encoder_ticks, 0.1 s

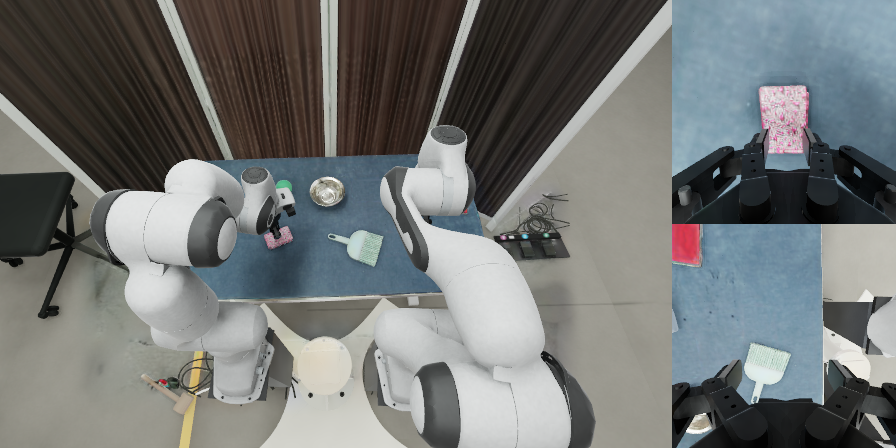R joints 0 -42 1 -154 -1 112 44, 320 -251 300, -3 -2 -100, -100 -2 3, 85. L joints 1 1 -9 -158 -1 160 11, 387 192 72, 1 -1 -100, -90 -44 -1, 35. Camera -158 -40 1133, 48 2 -88, 4 -100 0
2045,1575,2056,291,2041,3318,2553,85,2058,2056,1942,246,2038,3865,2178,35

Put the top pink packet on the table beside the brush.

2045,1575,2056,291,2041,3318,2553,85,2059,2096,1947,260,2071,3886,2145,35
